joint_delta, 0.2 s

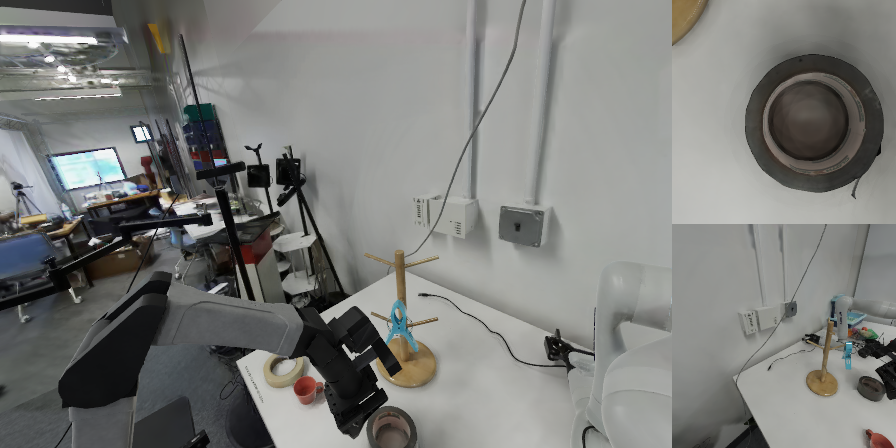R joints -9 112 77 -35 2 8, 389 -58 95, 33 -8 -94, -29 -96 -2, 48. Camera 213 -386 641, 51 79 -33, 81 -58 -13

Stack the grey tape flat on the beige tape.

R449545566471472414501
